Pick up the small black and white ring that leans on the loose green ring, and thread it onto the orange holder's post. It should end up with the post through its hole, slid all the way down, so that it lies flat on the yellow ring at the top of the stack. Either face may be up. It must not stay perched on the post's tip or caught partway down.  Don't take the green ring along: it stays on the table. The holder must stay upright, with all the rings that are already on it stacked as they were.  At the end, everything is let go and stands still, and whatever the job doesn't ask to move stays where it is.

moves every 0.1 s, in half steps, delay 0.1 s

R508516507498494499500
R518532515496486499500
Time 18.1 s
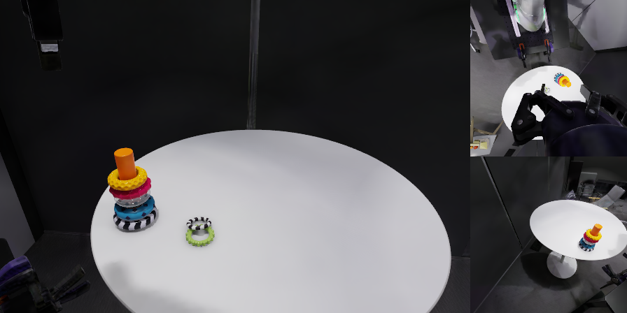C530 R439527352481597516449477583088e356461270

R538564530495472496500
R555590544491462495500
R572622554487450494500
R584642563484442492500
R591654567484436492500
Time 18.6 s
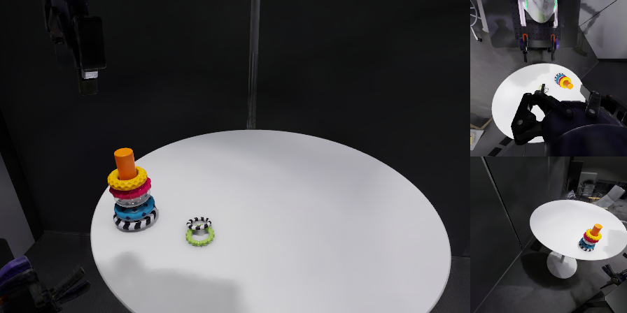C530 R445539358482598509434481572088e365456277

R595658568484434492500
R598654572484434492500
R602650573484432492500
R601650575482432492500
R599652576482432492500
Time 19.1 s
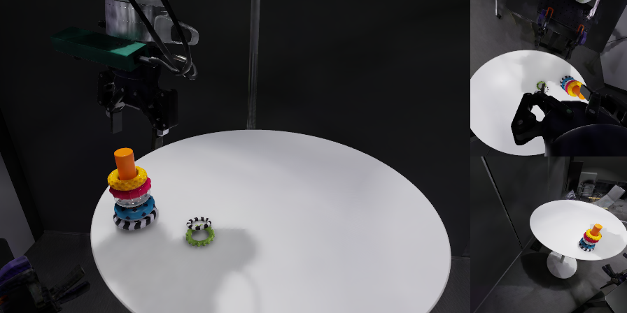C530 R459569370486599494410490542088e388452300

R594656577484432492500
R590660577484432492500
R582654570484436492500
R575648566486440493500
R560628559487448494500
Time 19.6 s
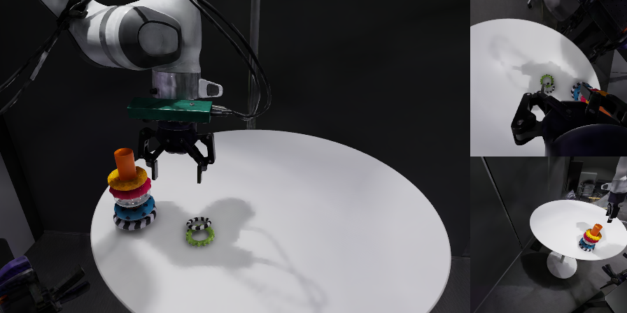C530 R472597381496598480400497504088e408460325

R552612552491454495500
R539586541493462496500
R531568534495470496500
R525546526497476497500
R521530520497482497500
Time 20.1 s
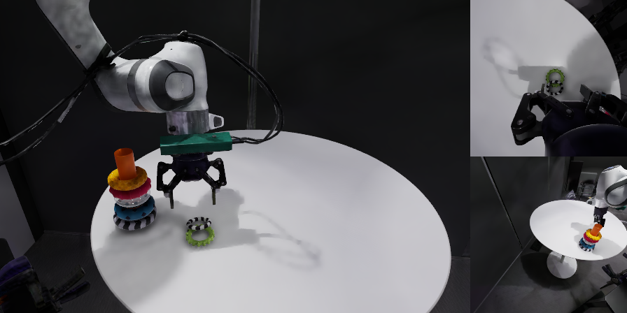C530 R478617388504597474402498480088e417472340

R516516516499486496500
R514508513499490496500
R511504510501492498500
R512500508501494498500
R513500506
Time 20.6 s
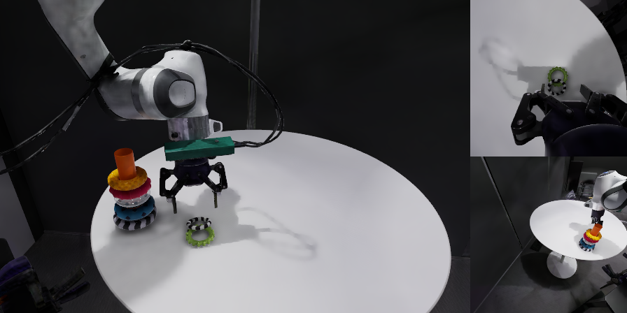C530 R479620389506596474403499475088e419475342

R511500506
R511500506
R509500503
R508500503
R504502499
R503500499
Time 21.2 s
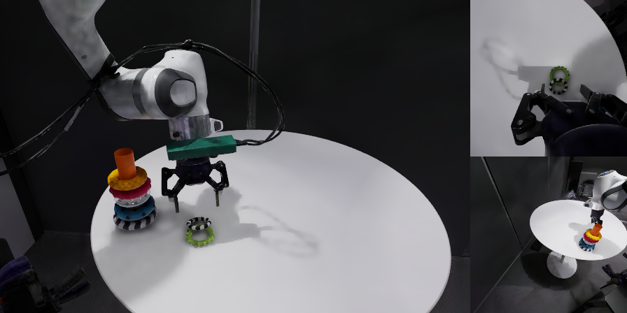C530 R480620390507596474404500473088e419475343

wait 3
R502508501500502500500
R501516504498504499500
R499532508498508499500
R499542510498512499500
R498548512498516499500
R497548514499516497500
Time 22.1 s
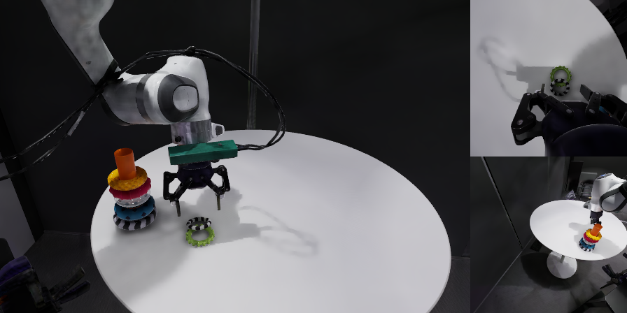C530 R480624390506596473403499474088e420478344

R495542515499514497500
R495538515501512498500
R493528514500510500500
R491522514500508500500
R491516514500508500500
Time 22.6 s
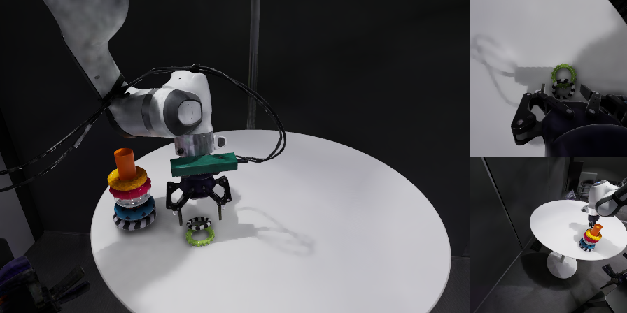C530 R481631391506596472403499478088e423482348

R489512513501508498500
R489508513501508498500
R488504511501508498500
R489502509500506500500
R489500507500506500500
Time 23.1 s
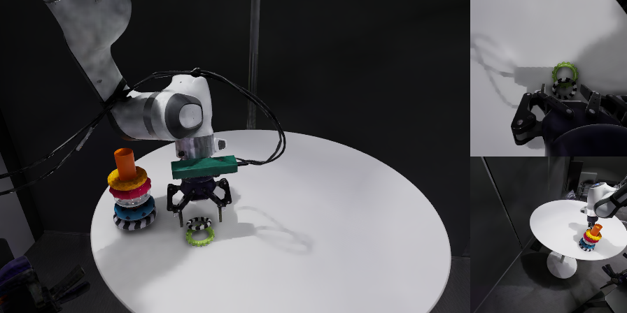C530 R481633392506596472402500478088e423484349

R489500507500506500500
R489500507500506500500
R492500506
R495500502
hold
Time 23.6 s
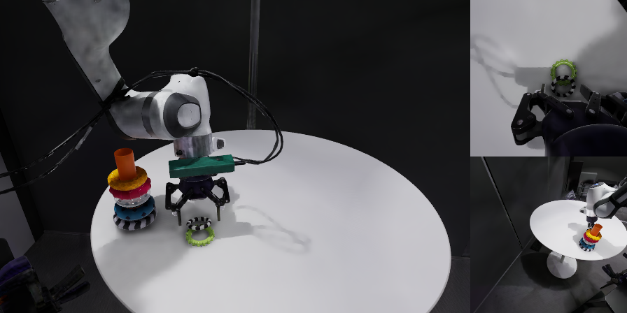C530 R480633393506596472402500480088e423484349

R501500496
R502500494
R502500494
hold
hold
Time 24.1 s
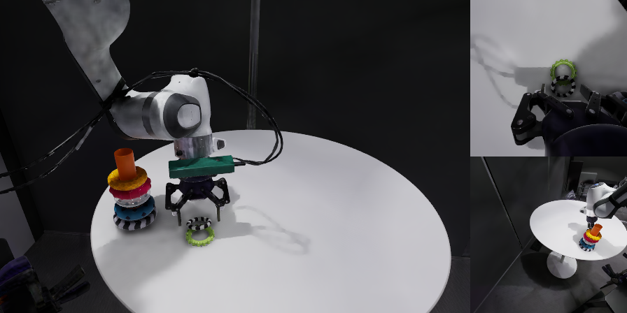C530 R480633393505596472402500481088e423484349

hold
hold
R498498499500500500460
R500498500500500500460
R500498500500500500460
R500498500500500500460
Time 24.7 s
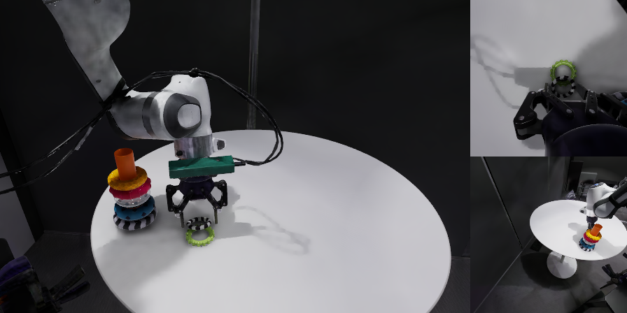C530 R480633393505596472402500481070e423484349

R500498500500500500460
R498500499500500500460
R498500499500500500460
R498500499500500500460
hold
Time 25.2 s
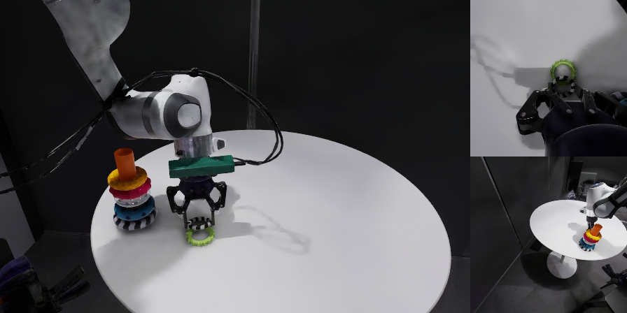C530 R480633393505596472402500481060e422484349

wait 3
R499490497
R498482499
R498458499502500501490
R497434501504500501490
R493402502510498501490
R485378499514498503490
R472360495517498506490
R462348489519496506490
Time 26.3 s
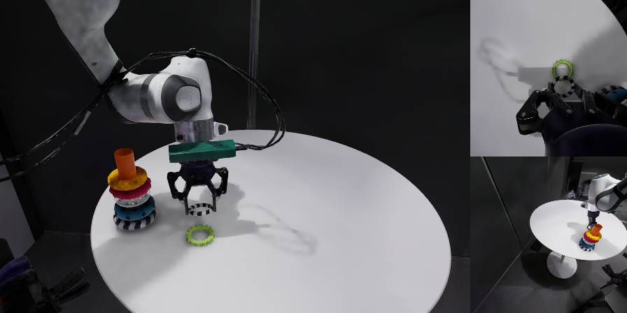C530 R481622395506597475402501482060e419478345

R449346489521496507490
R438346489521496505490
R421354490521496505490
R410362490521496505490
R394380493521496505490
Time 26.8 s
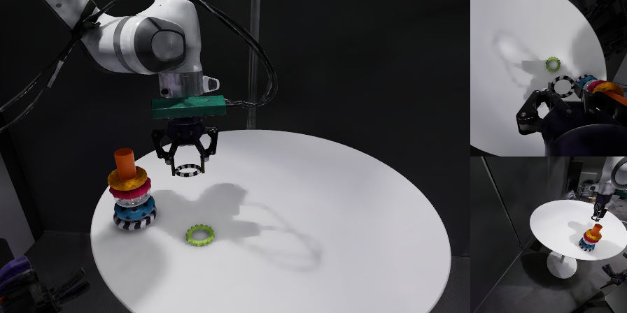C530 R473596397502599487401500483060e409463330

R384394494521496505490
R379424495516496501490
R379448495513494500490
R390478494507496498490
R404496497
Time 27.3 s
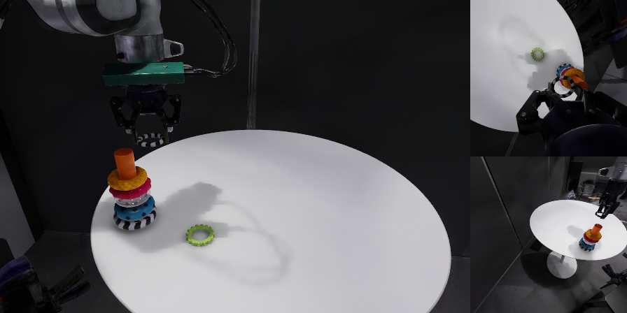C530 R453580400499600497402498481060e396455316

R427508496
R448512499506502496490
R468510500506502496490
R478508501506502496490
R489502501506502496490
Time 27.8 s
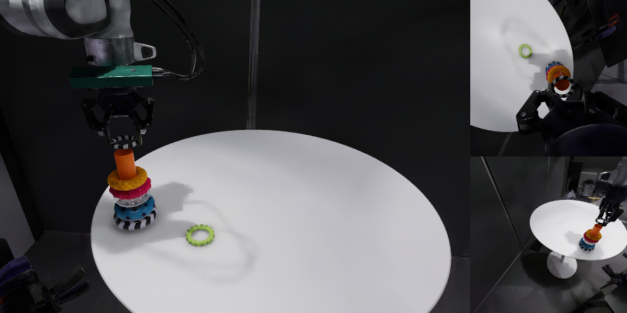C530 R440582400498600496402497480060e392453314

R493498502506502496490
R497496503506502496490
R499494504506502496490
R499494504506502494490
R499494504506502494490
R498494499506502496490
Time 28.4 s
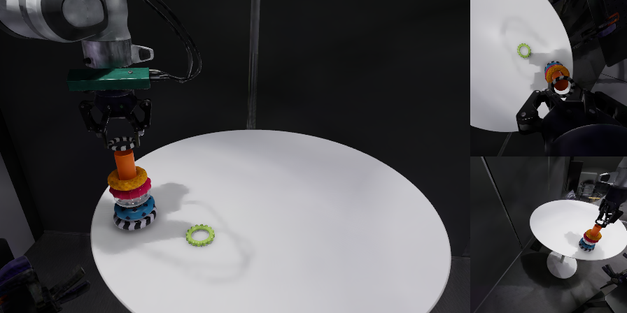C530 R439583400498600497402498480060e391453313

R501494496
R504496495
R506498496
R505500498
hold
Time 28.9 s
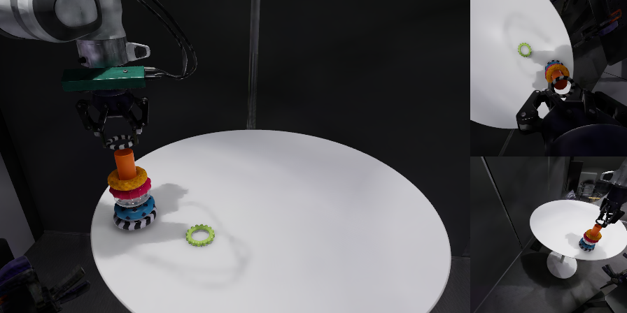C530 R438582400500600500402500481060e390453312

hold
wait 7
R501508504
R500514506
R502520507
R502526507
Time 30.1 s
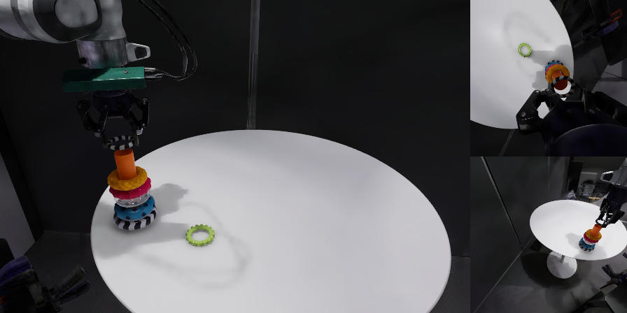C530 R439583400500600500402500481060e390453312

R502526505
R501524504
R501520503
R501518503
R501518503
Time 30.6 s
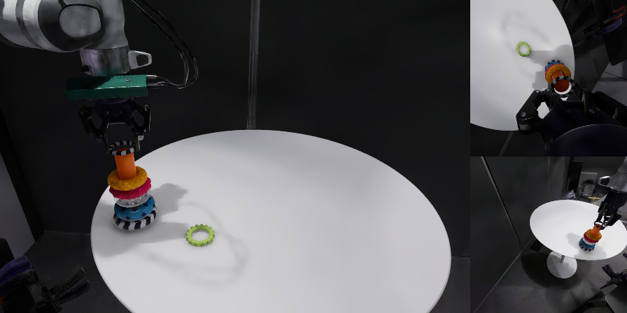C530 R439586401500600500402500481060e392454314

R502518501
R500522500
R500526500
R501530498
R503536499
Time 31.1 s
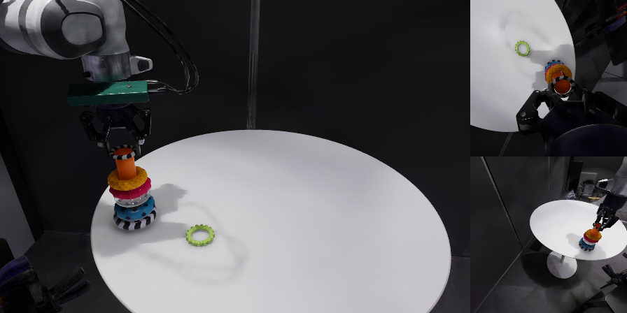C530 R438589401499600500402499481060e393454316

R503538499
R503540499
R503538499
R503536499
R504532499
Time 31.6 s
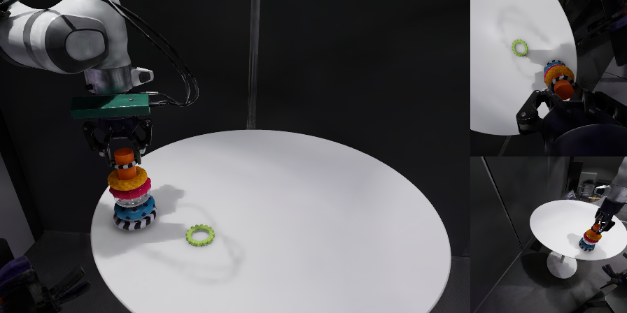C530 R438595401499600500402499481060e396455320

R504530499
R504524499
R504520499
R505514498
R505510498
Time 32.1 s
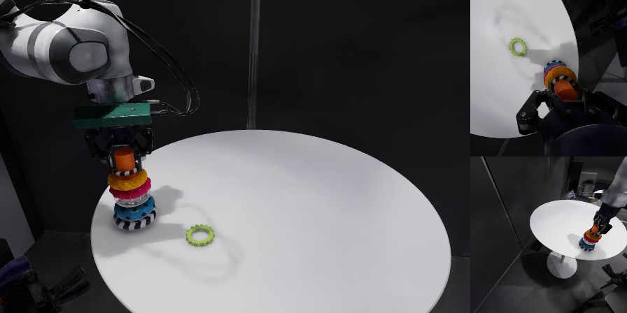C530 R438599401499600500402499481060e397457322

R505506498
R505504498
R505504498
R505504498
R503504499
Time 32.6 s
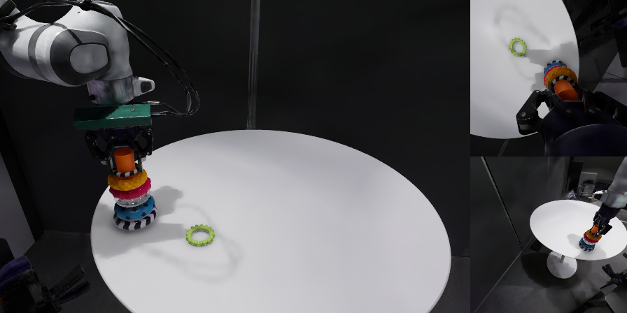C530 R438600401499600500402499481060e398457323

R503504499
hold
hold
hold
hold
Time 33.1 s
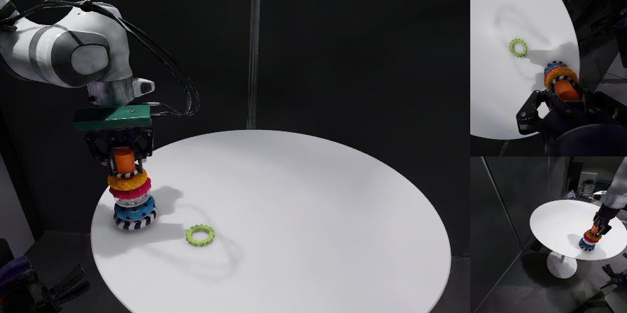C530 R439601401500600500402500481060e398457323

hold
R502498501498500499528
R500498500500500500528
R500498500500500500528
R500498500500500500520
R499498502500500500511
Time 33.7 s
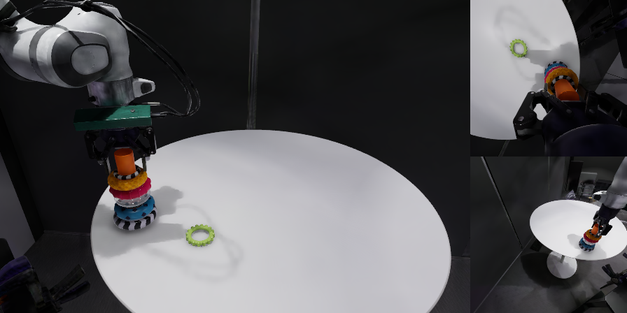C530 R439601401500600499402500481081e398457323

hold
hold
hold
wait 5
R498486499
R499474497
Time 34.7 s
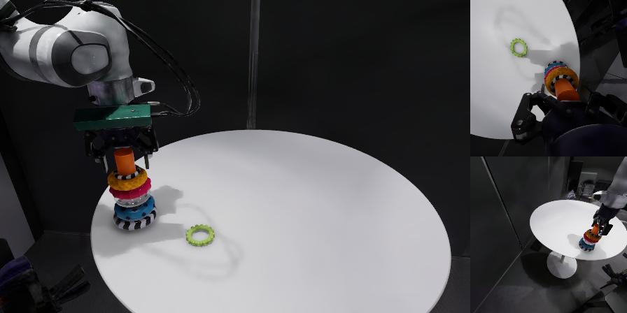C530 R439600401500600500402500481088e398457323

R499448497
R498424495
R496410492
R494404492
R491418490
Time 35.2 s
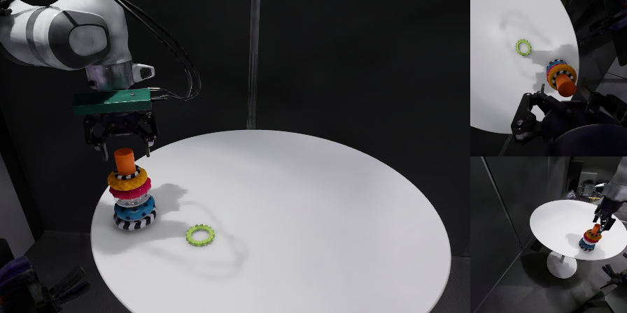C530 R440591402502600500402501481088e395455319

R489434490
R487456489
R486472491498500506500
R486484493498500506500
R487492494498500506500
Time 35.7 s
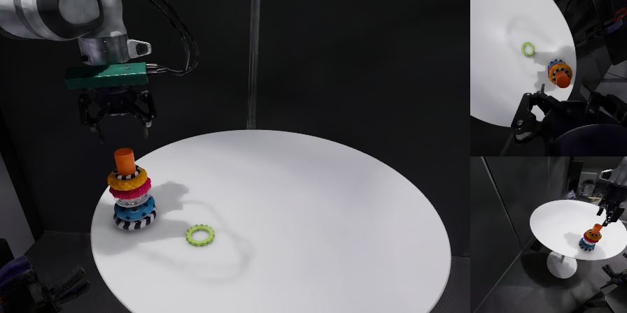C530 R440581401503600500402503481088e391453312

R487494495500500506500
R489496496500500506500
R489496496500500506500
R489496494500500506500
R491494495
R493494496
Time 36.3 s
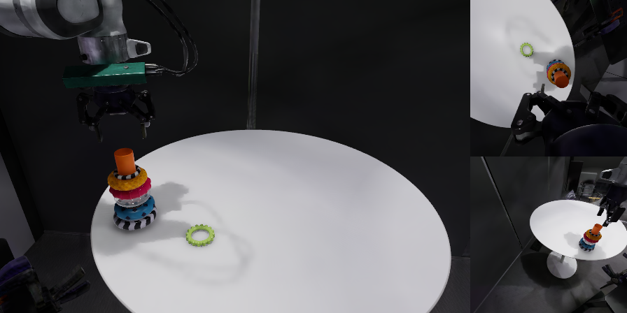C530 R439581401501600499402501482088e390453312

R496496499
hold
hold
hold
hold
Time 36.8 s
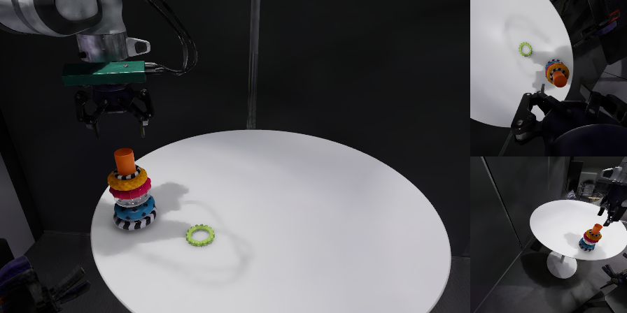C530 R439580401500600500402500481088e390453311

hold
hold
hold
hold
hold
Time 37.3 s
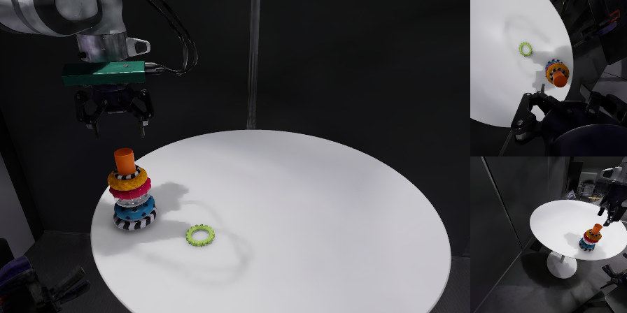C530 R439580401500600500402500481088e390453311

hold
hold
hold
hold
hold
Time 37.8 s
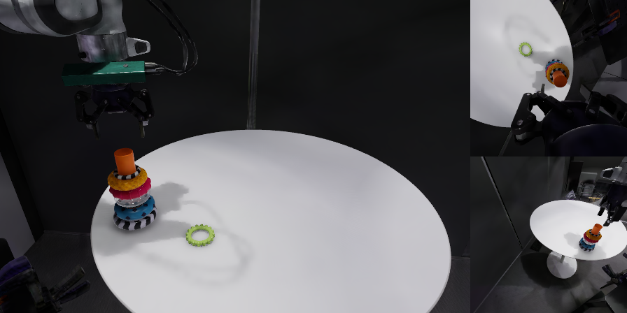C530 R439580401500600500402500481088e390453311

done
